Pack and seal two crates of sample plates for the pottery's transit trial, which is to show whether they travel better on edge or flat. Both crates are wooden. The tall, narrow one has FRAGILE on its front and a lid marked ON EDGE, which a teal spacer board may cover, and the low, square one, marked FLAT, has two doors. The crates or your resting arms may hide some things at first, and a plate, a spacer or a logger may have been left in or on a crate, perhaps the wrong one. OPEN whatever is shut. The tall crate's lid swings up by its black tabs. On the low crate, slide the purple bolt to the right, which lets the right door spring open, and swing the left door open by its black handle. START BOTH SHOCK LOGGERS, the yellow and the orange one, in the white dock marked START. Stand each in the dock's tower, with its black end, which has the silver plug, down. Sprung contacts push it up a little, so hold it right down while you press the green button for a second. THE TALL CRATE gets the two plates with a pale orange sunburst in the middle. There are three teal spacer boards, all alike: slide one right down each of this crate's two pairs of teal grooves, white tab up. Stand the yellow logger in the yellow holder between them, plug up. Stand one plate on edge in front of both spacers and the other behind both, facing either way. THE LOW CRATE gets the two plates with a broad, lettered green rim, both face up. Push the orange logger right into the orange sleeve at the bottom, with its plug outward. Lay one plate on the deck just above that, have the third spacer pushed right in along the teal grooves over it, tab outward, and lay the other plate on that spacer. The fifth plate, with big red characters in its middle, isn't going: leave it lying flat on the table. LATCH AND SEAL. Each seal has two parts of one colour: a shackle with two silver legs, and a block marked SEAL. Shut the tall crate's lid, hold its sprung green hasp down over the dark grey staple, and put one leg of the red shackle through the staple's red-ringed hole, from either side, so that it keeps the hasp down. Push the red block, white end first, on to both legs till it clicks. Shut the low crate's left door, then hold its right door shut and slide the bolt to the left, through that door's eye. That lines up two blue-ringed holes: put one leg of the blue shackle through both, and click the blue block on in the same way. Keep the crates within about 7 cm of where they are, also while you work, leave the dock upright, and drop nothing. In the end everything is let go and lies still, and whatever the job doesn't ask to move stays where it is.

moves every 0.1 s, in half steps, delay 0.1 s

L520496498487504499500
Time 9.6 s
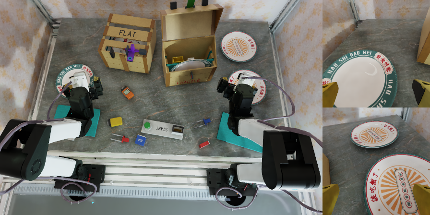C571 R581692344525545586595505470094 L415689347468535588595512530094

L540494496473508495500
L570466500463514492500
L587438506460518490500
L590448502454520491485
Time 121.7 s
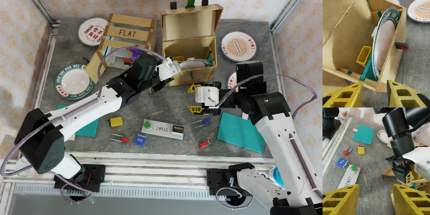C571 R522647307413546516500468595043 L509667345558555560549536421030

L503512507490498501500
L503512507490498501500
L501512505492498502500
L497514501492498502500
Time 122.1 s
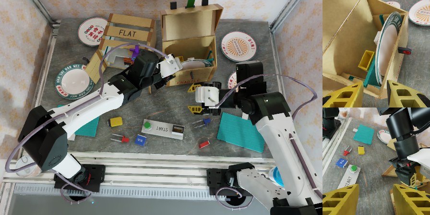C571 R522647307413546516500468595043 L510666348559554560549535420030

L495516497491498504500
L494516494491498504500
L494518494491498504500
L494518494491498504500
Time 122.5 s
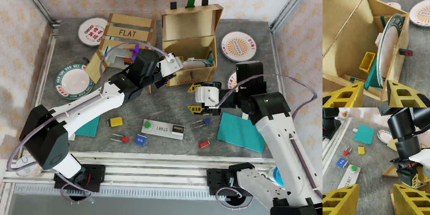C571 R522647307413546516500468595043 L511666348559554560549535421030

L494518494489498503500
L494516494492498502500
L495510497493500500500
L497506498
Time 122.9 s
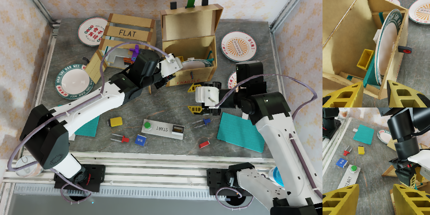C571 R522647307413546516500468595043 L510667348558556559549533420030

L498504499
hold
hold
hold
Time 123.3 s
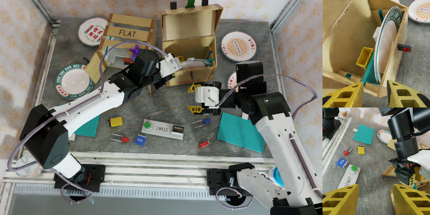C571 R522647307413546516500468595043 L510668348558557558549532419030

L512502507504500500500
L521504512507498497500
L527502516509498496500
L526494518512498496500
L524484519512498496500
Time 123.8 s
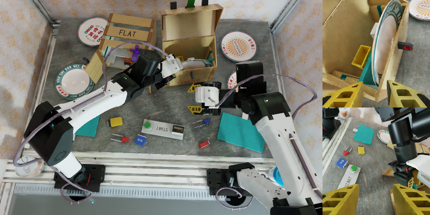C571 R522647307413546516500468595043 L511672349557559557549531419030

L523482516510498495500
L521486515510498495500
L520494514509498496500
L518496513507498497500
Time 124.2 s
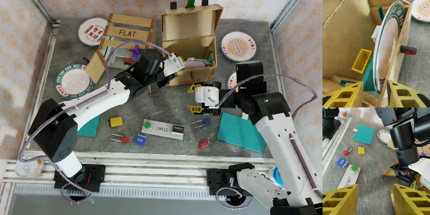C571 R522647307413546516500468595043 L513672351558558558549531419030

L517490510507498497500
L514484508509498496500
L510482506509498496500
L510484506508498498500
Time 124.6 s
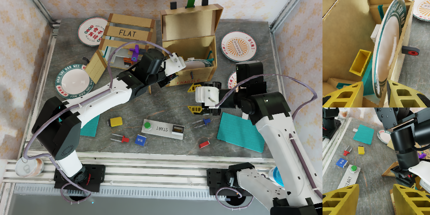C571 R522647307413546516500468595043 L514674352558558557549531419030

L511484504508498498500
L509484505508498498500
L510486503507500497500
L505490503505500499500
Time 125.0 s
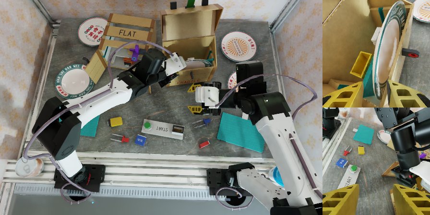C571 R522647307413546516500468595043 L514673352558557558550532419030

L503492502
L502496501
hold
hold
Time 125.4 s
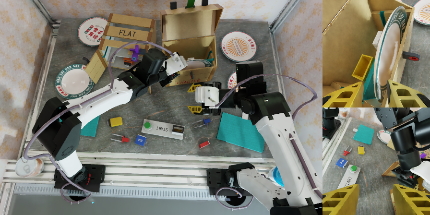C571 R522647307413546516500468595043 L515672352558556559550533420030

hold
hold
L502504504502500501487
L508508507502500501487
L510512511504498500493
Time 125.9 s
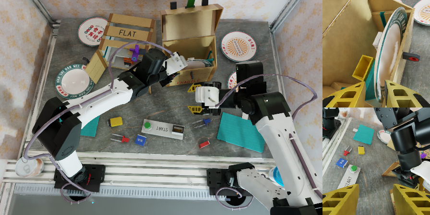C571 R522647307413546516500468595043 L515672352558555560550533420021

L510514511
L510512511
L508508507
L504502505
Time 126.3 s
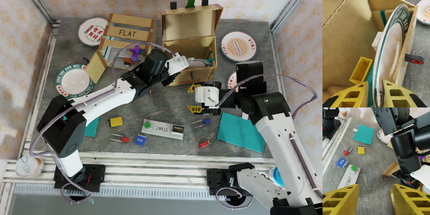C571 R522647307413546516500468595043 L517674354557555561551534421017

hold
hold
hold
hold
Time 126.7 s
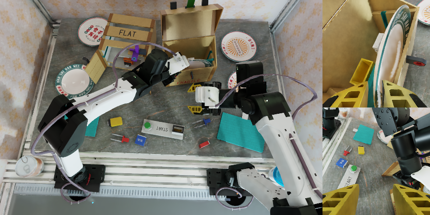C571 R522647307413546516500468595043 L517674354558554561551534421017

R510502503496510500500 L500502500502500501483
R519504507491518499500 L500502500502500501483
R530504509488530497500 L491474492502500504495
R538504507488536497500 L479446488504498505500
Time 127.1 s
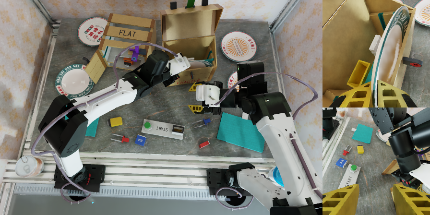C571 R523648308414547518505472596043 L518674353558554561550535421005

R536506503489534498500 L476434486506500506500
R539510505487536499500 L477404484511500502500
R543514510487540499500 L481376484517500499497
R536512510489532498500 L482372487517498494497
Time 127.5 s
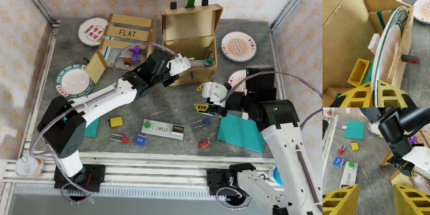C571 R529647308419550529521479595043 L518673352557556560548536420005

R538512507489536498500 L478360478531498495497
R543514507485540498500 L476350469543496495497
R535514504489532498500 L476362474539496493497
R538516502486534496500 L477358465546496493497
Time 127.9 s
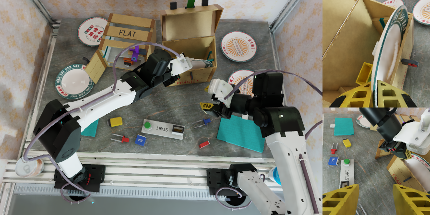C571 R535648309425553540538485591043 L517667350555554564547544424005

R540522499481538496500 L482354461551496493497
R534522497483530497500 L481356465547496491497
R523520493488520497500 L478358478541498490497
R513518494492512498500 L484360492537500485497
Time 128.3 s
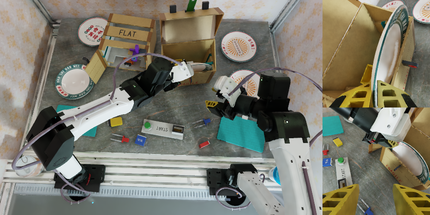C571 R539648310432557547551490585043 L517665345552550569545552428005

R523510497492518498500 L489348484547500484497
R520508498495516497500 L489348484547500484497
R516506496497512498500 L488350486545500483497
R508504495501508498500 L490352494542500481497
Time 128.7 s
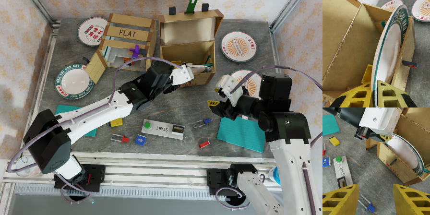C571 R542649310436559549556493582043 L516664343551550570544555429005

R505502496 L491354499540500480497
R505502496 L491354499540500480497
R504504498 L491354499540500480497
R502506497 L492356502538500479497
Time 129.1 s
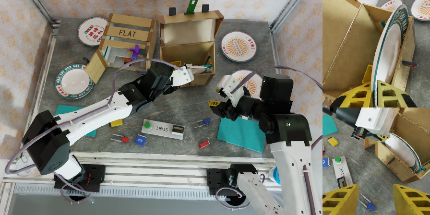C571 R542649310437559550558493581043 L516664342551549570543557429005

R512502503499510497500 L494348494542500476497
R511498504501508498500 L498354499540498473497
R518492509498514499500 L501350494544498470497
R515492507500512500500 L508356502539496465497
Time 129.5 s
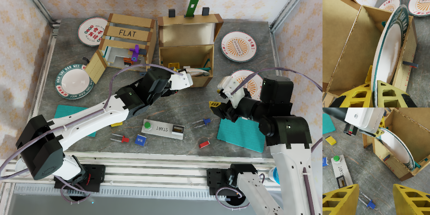C571 R543650310439560552561493579043 L515662339550549571536563431005

R510492506500508500500 L509358508536496463497
R516486505500512500500 L512354507535496461497
R513488505501510498500 L512354507534498460497
R511486504501508498500 L511354509534496460497
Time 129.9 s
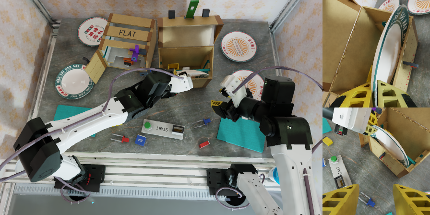C571 R545650310442561554565494576043 L514661337549548573534566433005

R505486503 L512356512533498457497
R511484504501510498500 L512352507535498458497
R510484503503508499500 L512352507535498458497
R508482502503506499500 L514352508533498457497
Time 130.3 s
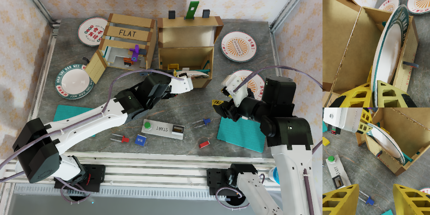C571 R546650311445562555567495574043 L514661336549547573533568434005

R506482501 L514354511531496456497
R503484502 L513354513532496454497
R503484502 L513354513532496454497
R502484501 L513354513532498454497
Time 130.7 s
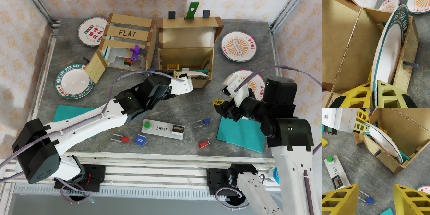C571 R547650311446562556569495573043 L514660336549547573532568435005

R502484501 L515356514530498455497
R508484502502506501500 L517354510532498454497
R512488503500510500500 L520356510532498454497
R513494505498512499500 L528362515531498453497
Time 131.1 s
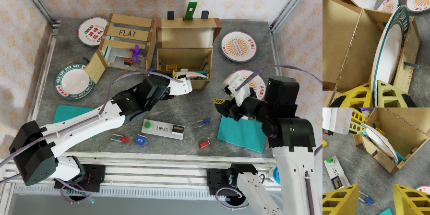C571 R548648311446562557570494571043 L513659335549547573531569435005

R512500507500510500500 L536368522532498451497
R512504507500510500500 L540372526530498450497
R511504509501510498500 L544374529530498450497
R508504507503506499500 L544374529530498450497
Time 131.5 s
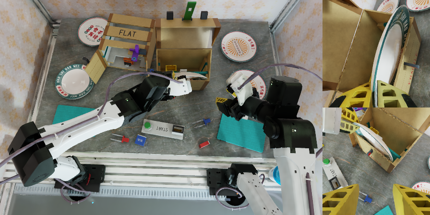C571 R550648311450563560574495567043 L513659334548547574531570435005

R505504508 L544374529530498450497
R501504505 L544374529530498450497
R500506507 L544374529530498450497
R500506507 L544374529530498450497
R500506507 L544374529530498450497
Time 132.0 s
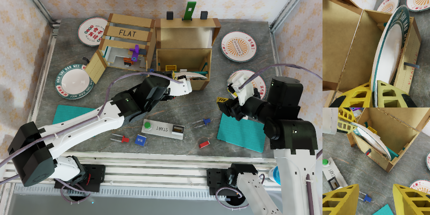C571 R550648311451563561575495566043 L513659334548547574531570435005

R500506507 L544374529530500450497
R501506505 L540386526528500454497
R500506504 L516482512508502479497
L506604506485504514497
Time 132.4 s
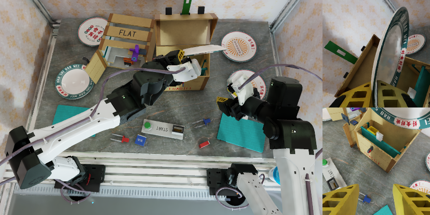C571 R550648312451562561575494566043 L518624337556510582555569454005

L515680507469506535497
L516690508466508540497
L513670505468506537497
L507624497476506528497
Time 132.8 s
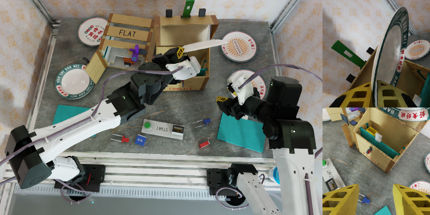C571 R550648312451562562575493566043 L518630339555512582555569453005

L501564491485506517497
L500514493495504504497
L500490496
L502486497
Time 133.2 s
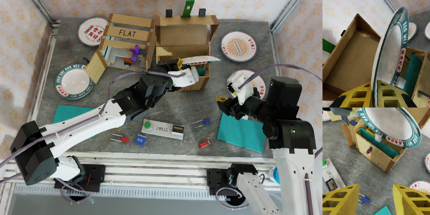C571 R550648313451562562575493566043 L518643339555526579546570445005

L502488497
L502488497
L502488497
L502488497
L502488497
L502488497
L501488498
L491480483488494493497
L482474468476490490497
L466474447463482487497
L460478427455480485497
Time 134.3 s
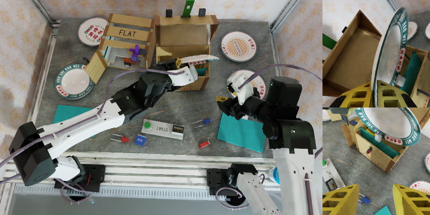C571 R550648313451562562575493566043 L516642339552528581550566444005

L457482404450480482497
L462490388448484478497
L461512383447486480497
L447532398451480489497
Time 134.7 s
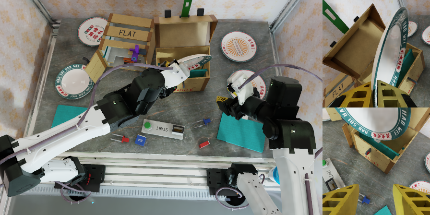C571 R550648313451562562575493566043 L510636328547538580564548440005

L437540446462474498497
L420542462467466501497
L410540460471462501497
L417534467479464504497
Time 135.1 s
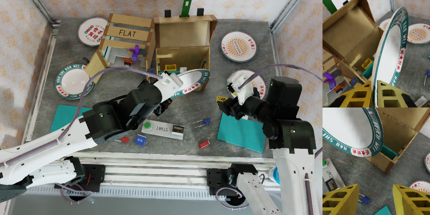C571 R550648313451562562575493566043 L504638316547549573571528436005

L411534463480462502497
L405540464478458501497
L414544472483464506497
L405544471484462504497
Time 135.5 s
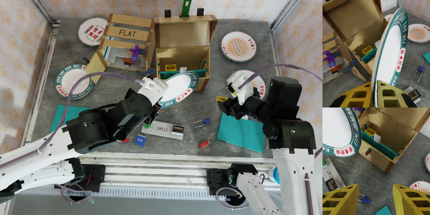C571 R550648313451562562575493566043 L496637309542554573581514443005

L400544472485458502497
L412544480489462507497
L406544478490460505497
L398548479489456503497
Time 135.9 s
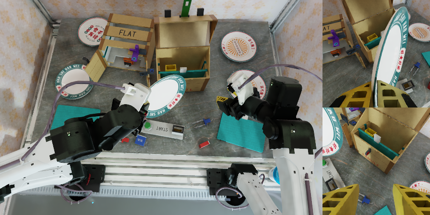C571 R550648313451562562575493566043 L486639304538558573588502453005

L412546484492464509497
L403546486491460507497
L400548489493456503497
L390560485493452500497
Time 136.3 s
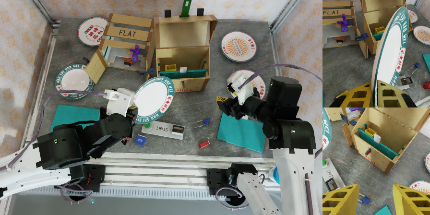C571 R550648313451562562575493566043 L477642300533560573593489466005

L384562487492450498497
L385560496495446497497
L386560504496444495497
L391562507496446495497
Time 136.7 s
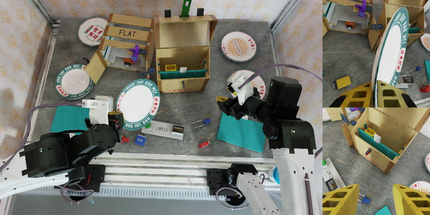C571 R550648313451562562575493566043 L465647297529562573595473485005

L394564509498448496497
L401564513497448493497
L410566514497450493497
L424564517497452489497
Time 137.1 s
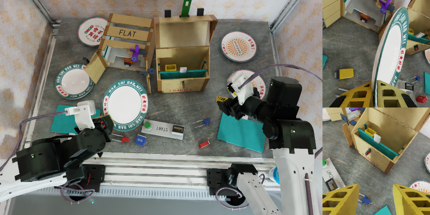C571 R550648313451562562575493566043 L455654296524562575590457506005

L437562520497456482497
L449558527499458478497
L459556529499460474497
L472554535499464471497
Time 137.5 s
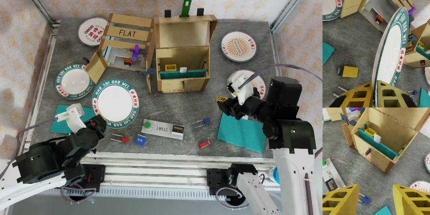C571 R550648312451562562575493566043 L447662298519561577578443526005

L480554537500466469497
L484554542501468468497
L489554542502468466497
L493556547502468466497
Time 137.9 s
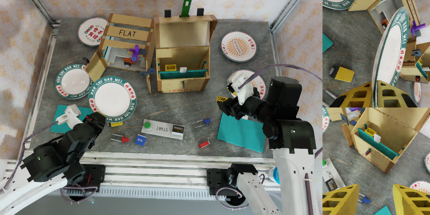C571 R550648312451562562575493566043 L444672304519558579556427540005

L497556552502468466497
L501552557504468463497
L505550561505468461497
L511550563506470459497
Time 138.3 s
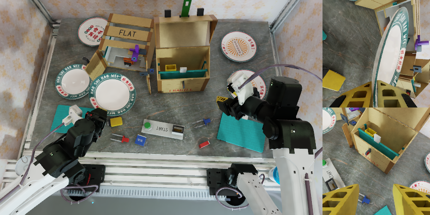C571 R550648312451562562575493566043 L444679310519555581535419547005

L515544568508472456497
L515546560507476465497
L511542551507478474497
L506528536508484484497
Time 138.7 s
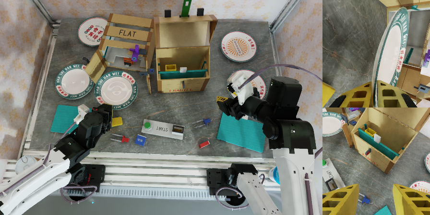C571 R550648312451562562575493566043 L447690317519555581513416553005

L502504539511488490497
L498494538511492497497
L493494538510494503497
L496496535508496507497
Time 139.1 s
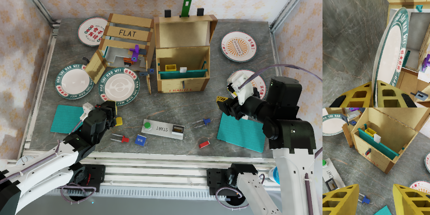C571 R550648312451562562575493566043 L449692322521551583503414552005

L499490532507498509497
L498488527508498510497
L493492526506496513497
L487502525505494515497
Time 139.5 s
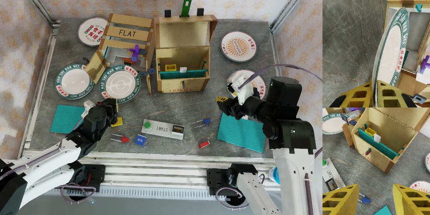C571 R550648312451562562575494566043 L450692325522550584501414551005

L482510526501492517497
L480512525503492518497
L482506522503494518497
L487502518504496516497
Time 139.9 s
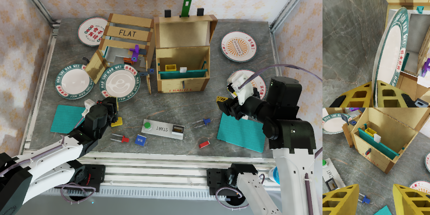C571 R550649312451562562575494566043 L450693326521551584501414551005

L488498516505496515497
L486498515505496515497
L485500514502496515497
L486502512502496515497
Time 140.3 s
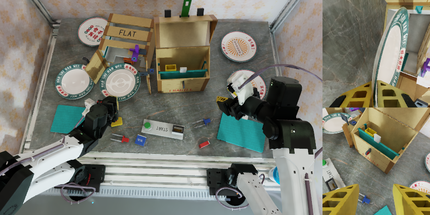C571 R550649312451562562575494566043 L450693327521550584502414551005

L487502511503496514497
L487504506502496513497
L489504503500496507497
L492500502
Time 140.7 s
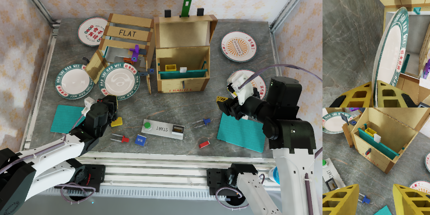C571 R550649312451562562575494566043 L449693328518550585506414550005

L496500502
hold
hold
hold
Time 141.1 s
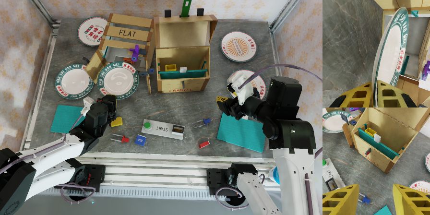C571 R550649312451562562575494566043 L448693329516550585507413549005

L499504497
L499504497
L514498504496498500497
L531494511490494501497
L530488535494496499497
L527490549498502496497
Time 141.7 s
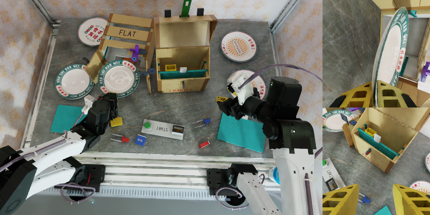C571 R550649312451562562575494566043 L450691331515550585506413550005

L512504549
L508510549
L517502550
L524492554502508497497
